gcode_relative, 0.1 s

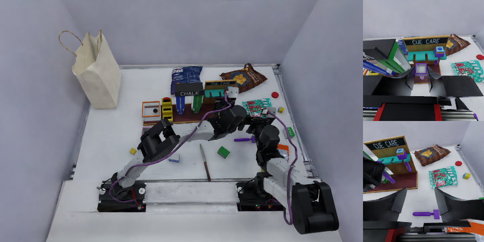R 308 -282 136, 99 3 -16, 2 -99 -12, 80. L 379 -142 174, 99 4 -15, 3 -100 -4, 31. Camera -171 40 954, 49 0 -87, -1 -100 0

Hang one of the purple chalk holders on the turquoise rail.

T2 G91 G1 X5.4 Y-2.5 Z-1.8 A-0.2 B-0.1 C0.1 S17.1
